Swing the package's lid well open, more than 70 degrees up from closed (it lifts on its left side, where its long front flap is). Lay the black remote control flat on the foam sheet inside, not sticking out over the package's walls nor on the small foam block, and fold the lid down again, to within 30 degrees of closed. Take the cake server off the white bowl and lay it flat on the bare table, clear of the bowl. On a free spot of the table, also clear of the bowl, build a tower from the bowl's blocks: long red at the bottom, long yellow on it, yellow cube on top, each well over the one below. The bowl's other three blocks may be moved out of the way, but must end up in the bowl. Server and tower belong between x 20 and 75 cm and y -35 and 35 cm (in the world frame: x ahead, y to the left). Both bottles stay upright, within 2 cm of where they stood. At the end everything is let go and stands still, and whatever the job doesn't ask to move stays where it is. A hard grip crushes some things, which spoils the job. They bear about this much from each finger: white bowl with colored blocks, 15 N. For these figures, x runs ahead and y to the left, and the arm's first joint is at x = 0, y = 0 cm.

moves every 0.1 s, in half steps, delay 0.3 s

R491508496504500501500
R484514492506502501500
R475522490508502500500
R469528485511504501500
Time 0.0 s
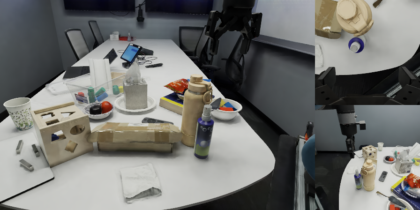C526 R548525383499600500597501523085

R467532483511504501500
R467536481513504501500
R467538481512504499500
R473532484510504500500
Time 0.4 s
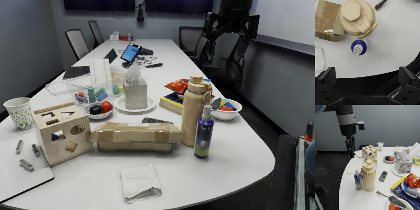C526 R545527382499600505597500522085

R474532486510504500500
R473532484510504500500
R471534484510504500500
R469536483510504500500
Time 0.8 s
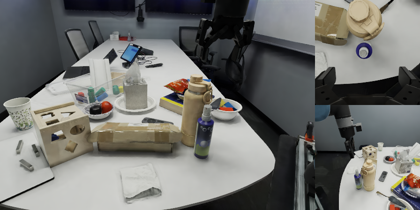C526 R541530380498599510598500521085

R467538483510504500500
R467538481510504500500
R467538481513504501500
R473532484510504500500
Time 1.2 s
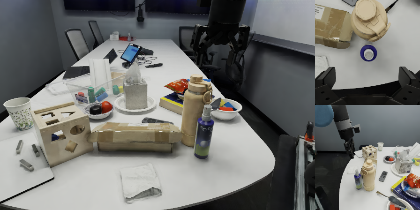C526 R537533378498599515598499519085

R474532486510504500500
R474534486510504500500
R472536486510504500500
R469538485510504500500
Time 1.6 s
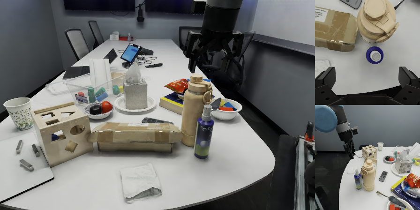C526 R533537377498598520598499517085

R468540485512504499500
R467540483513504501500
R467540483513504501500
R474534486510502500500
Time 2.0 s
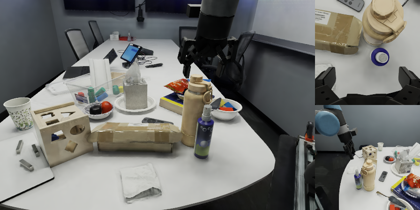C526 R530540375498597525599498516085

R476534487510502500500
R475536490510502500500
R472538488510504500500
R470540489510504500500
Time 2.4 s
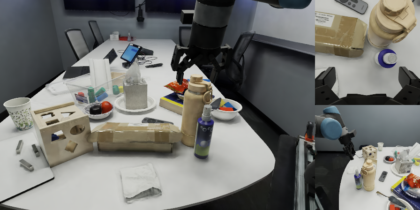C526 R525544374497595530599498514085

R470540489510504500500
R470542489510504500500
R470542489510504500500
R477536489508504500500
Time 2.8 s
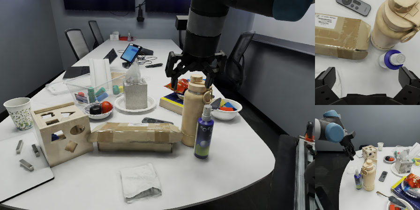C526 R522547373497594534599498513085

R477536489508504500500
R477536491508504500500
R475538492510502500500
R473540492510502500500
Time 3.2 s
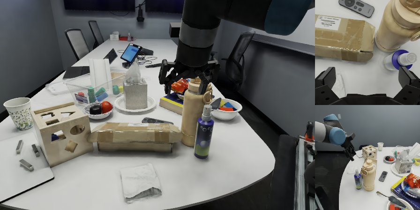C526 R518551372497592538599498511085

R471542493512502499500
R471544491512504499500
R471544491510504500500
R478538493508504498500
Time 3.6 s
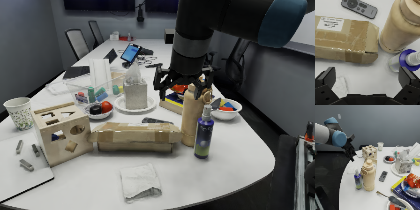C526 R514555371497591542600498510085

R478536493508504498500
R476536494508504498500
R472536495510504500500
R470538495510502500500
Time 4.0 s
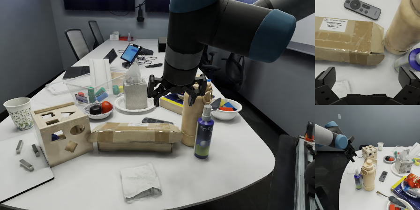C526 R511558371498589546600498508085

R468538496513502501500
R468540496513502501500
R468540496513504501500
R474532496508504500500
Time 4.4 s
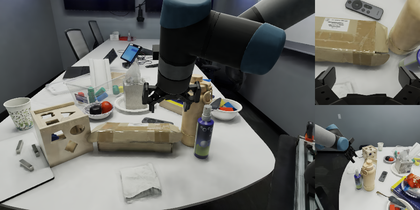C526 R507563370499587550600498507085

R474532496508504500500
R474532496508504500500
R472534495510502500500
R470536495511502501500
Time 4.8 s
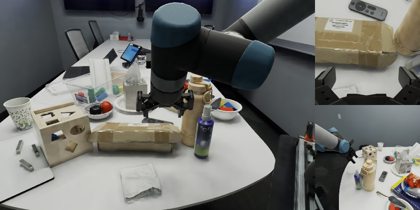C526 R504567370499584554600498505085

R468538496511502501500
R468538496513504501500
R468540496513504501500
R474532496510504500500
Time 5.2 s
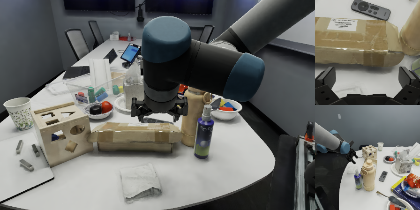C526 R501570370499582557600498504085

R474532496508504500500
R474534496508502500500
R472536495510502500500
R470538495510502500500
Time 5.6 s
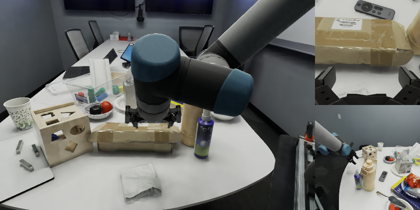C526 R496575369500579561600498502085

R468538496513504501500
R468538496511504501500
R470536495511504501500
R474532496508504500500
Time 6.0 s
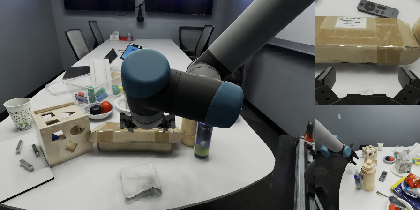C526 R493578369500577564600499501085

R476530496508502500500
R478528495508502500500
R479528497508502500500
R481526497508502500500
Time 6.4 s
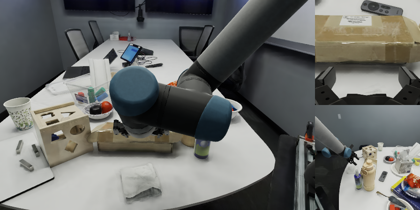C526 R489582368501574567600499499085

R483524496506502501500
R484522496506502499500
R487520497
R487520497504502499500
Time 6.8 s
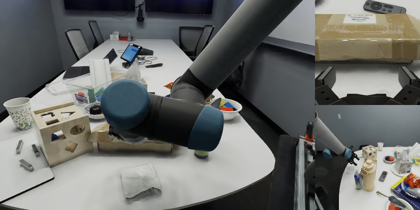C526 R487585368501572570600500499085

R489518497
R491518498504502499500
R491516498
R493514498504500499500
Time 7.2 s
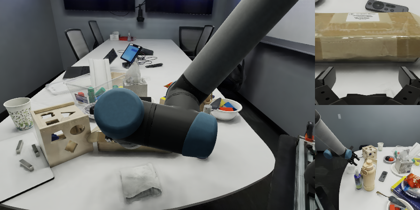C526 R485587368502570571600500498085

R493514498
R495512497
R495512497504500499500
R496510499
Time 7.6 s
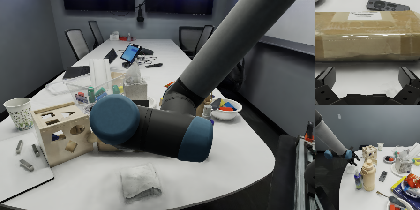C526 R484588368502569572600500497085

R496510499
R496510499
R496510499
R495510497502502500500
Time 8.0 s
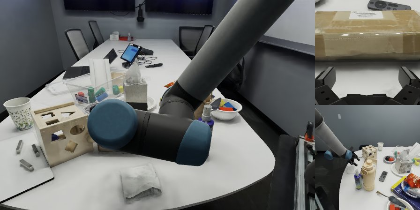C526 R483589368502569573600500497085

R495510497
R495510497
R497510497
R498510499502500500500
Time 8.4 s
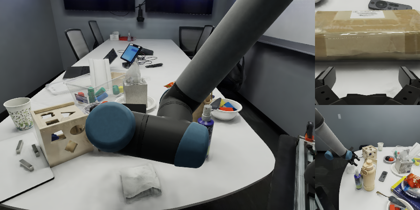C526 R482590368502568573600500497085

R500510498
R500508498
R501506498
R501506498
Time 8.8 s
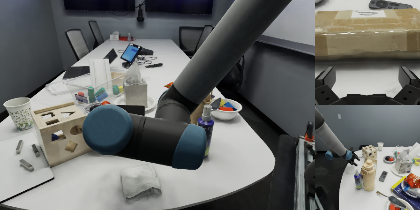C526 R481591367502568574600500497085

R502504500
hold
hold
hold
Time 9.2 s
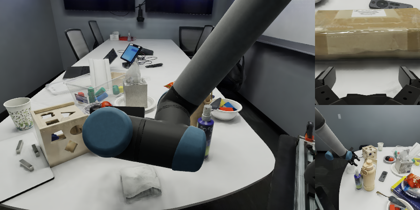C526 R481591367502567574600500497085

hold
R502508510
R502516518502500500500
R502524526
R504522524
R505526528504500499500
R506526532
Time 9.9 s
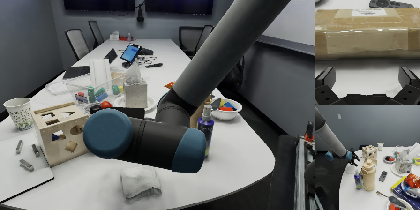C526 R481592368502567574600500497085

R504530534506500499500
R505524530
R506526532
R504526532
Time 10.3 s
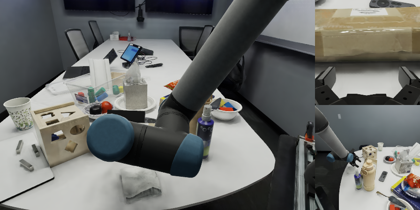C526 R481596371502566575600500497085

R505528536
R505524530
R504522532
R504522532
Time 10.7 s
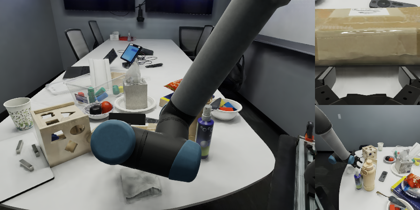C526 R482598375502565576600500497085

R503512530498502500500
R504504526494502499500
R504476524485500499500
R503452522477500499500
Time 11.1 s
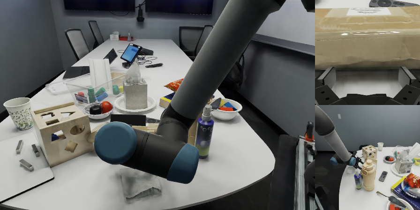C526 R482601379502564576600500497085

R502430526469500501500
R503416528463500501500
R502410534461500501500
R503408538459500502500
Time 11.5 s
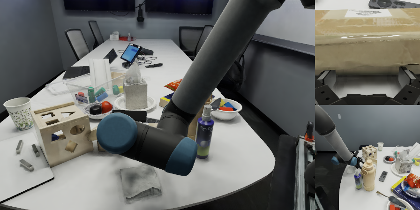C526 R482599381503569572600500497085

R503408547457500502500
R503410553457500502500
R501416562455500503500
R502420565455500503500
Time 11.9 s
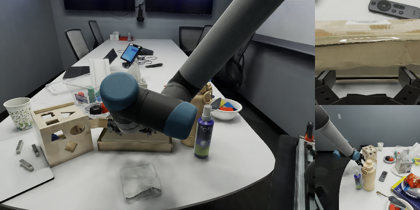C526 R482590385503579561600499497085

R501432564462502503500
R502444557468502504500
R501454553472502503500
R500460549476500504500
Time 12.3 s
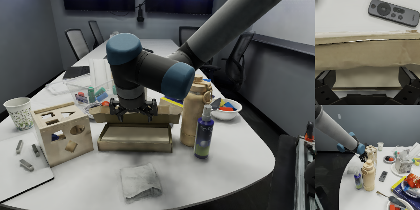C526 R483581391502589546600499497085

R501468537482500502500
R501472537484500502500
R501474539484500502500
R500476543482500502500
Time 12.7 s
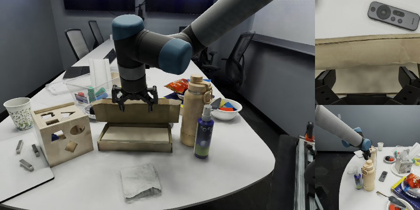C526 R483576397502594534600499497085

R501476545480500503500
R501478537484500502500
R501480537484500502500
R499482539482500502500
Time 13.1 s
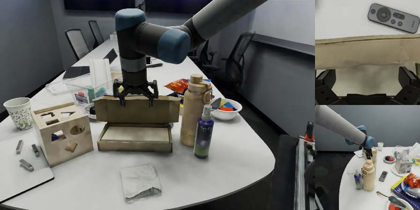C526 R483574402502597526600499497085

R500484543482500502500
R501488547480500501500
R501490539484500502500
R500468510482500500500
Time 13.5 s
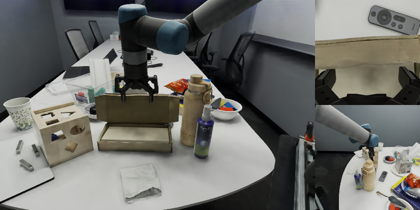C526 R483572406501598520600500497085

R499446480480500501500
R499424455476500502500
R498406441474502502500
R498420451480502501500
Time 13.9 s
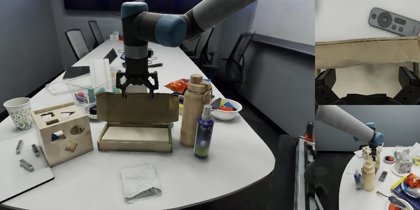C526 R483571410501599513600500497085

R500440465486502501500
R500460482492500502500
R500476490
R499482496
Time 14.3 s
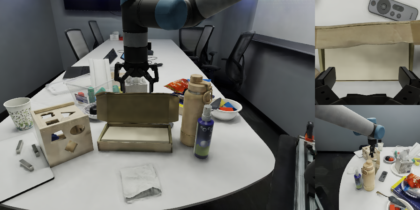C526 R483562403501600502600499497085

R500486498
R498490500
R498492500
R500496502
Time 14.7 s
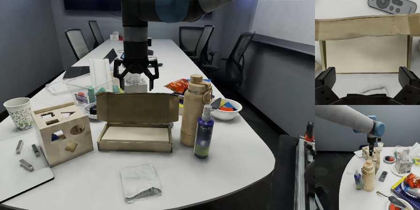C526 R483560402500600500600500497085

hold
hold
hold
hold
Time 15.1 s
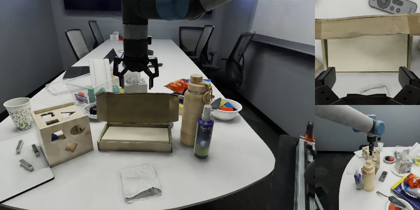C526 R483558402500600500600500497085

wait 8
R503502512501508496475
R506500523503516495475
R509498535504524493475
R508496539504528493490
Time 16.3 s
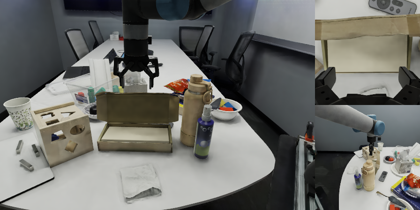C526 R483559402500600500600500497085

R509494543506530492484
R509494545506532490500
R510494547506532490500
R509494545506530490500
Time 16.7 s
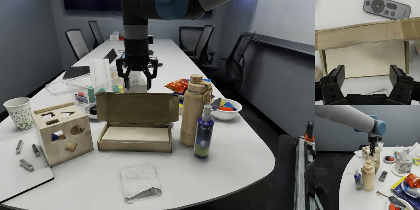C526 R484559406503600502599497487060

R510494547506532490500
R510494547506532492500
R510494549506532492500
R510494547506530492500
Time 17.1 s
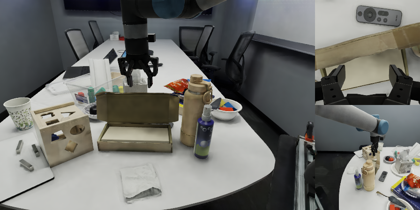C526 R486558411507600503597494476060

R510494547506530492500
R510492547506532490500
R510492549506532490500
R510492547506532490500
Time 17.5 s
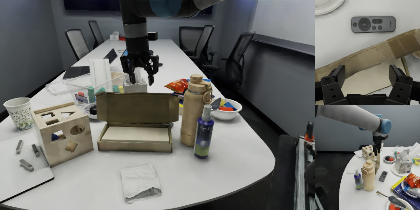C526 R487558417511599505592492462060

R510494547506532490500
R510494547506532492500
R510494547506532492500
R509494545506530492500
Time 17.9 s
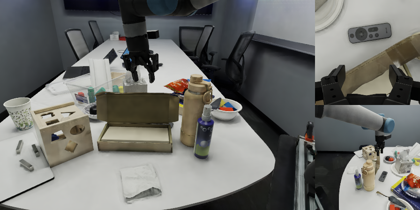C526 R489557422516599506586489450060

R511496545506532490500
R512498547506534490500
R512500547508538490500
R508500539506530492500
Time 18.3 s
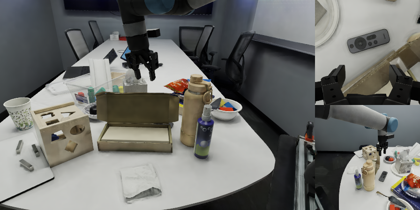C526 R490557428520598506578488439060

R508504539506534490500
R508508539508536490500
R507510537506536490500
R507516537507540488500
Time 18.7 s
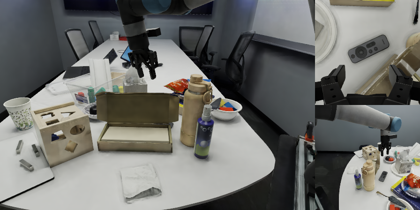C526 R491557433525597505568487428060

R507520537507542488500
R506520532507540488500
R505526528507540488500
R504532526508540490500
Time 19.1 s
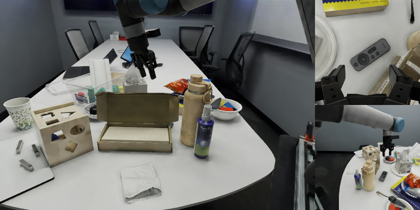C526 R492559437530595504555486418060

R504536524508540490500
R502540518508538490500
R501544514508538490500
R500546510508536490500
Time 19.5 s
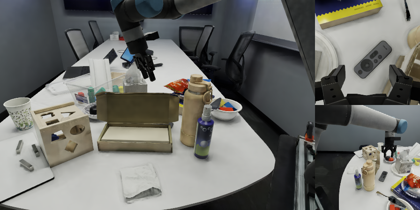C526 R493562440534594502542486410060

R499542506506532490500
R499544504506530490500
R498544500506528490500
R498546499506528492500
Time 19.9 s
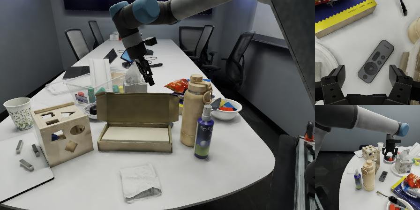C526 R493567441538592499527488404060

R497546497506528492500
R497540497504524493500
R495540495504524493500
R495540495504524493500
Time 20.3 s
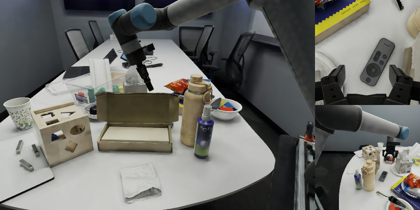C526 R494572442541591496515489402060

R494544493504526493500
R494546493504528493500
R494540493504524493500
R494540493505524495500
